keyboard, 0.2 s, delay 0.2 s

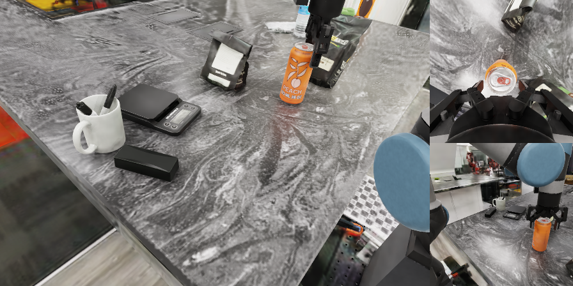R 265 285 694, 0 100 0, 7 0 100, 85. Camera 416, 4 65 76, 100 -6 0

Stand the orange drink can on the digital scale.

> a2 x1
